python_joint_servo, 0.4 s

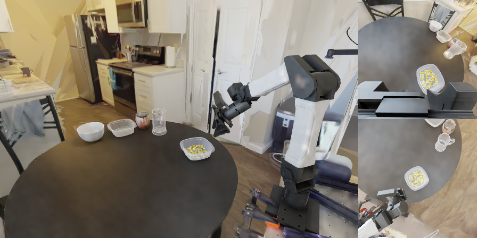R joints -37 95 61 -25 -41 -63, 352 -168 210, 71 27 -65, 52 -83 21, 55. Camera 52 578 625, 51 -76 -41, -83 -56 0
arm.servo_j([-0.654, 1.652, 1.065, -0.433, -0.708, -1.100])
arm.gripper.move(0.055)

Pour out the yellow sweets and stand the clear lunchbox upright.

arm.servo_j([-0.725, 1.869, 1.165, -0.486, -0.809, -1.464])
